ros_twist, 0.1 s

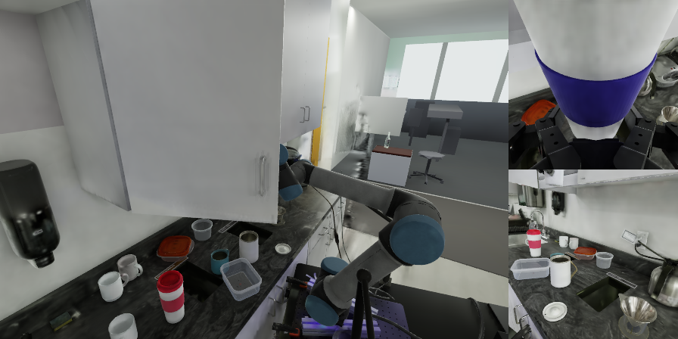R 417 59 472, 77 -35 -54, -42 -91 -1, 70. Camera -174 846 866, 52 -78 -35, -83 -56 0

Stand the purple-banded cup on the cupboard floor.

twist: {linear: {x: 0.042, y: 0.139, z: 0.167}, angular: {x: 0.03, y: -0.03, z: 0.75}}
gripper: {position: 0.030}
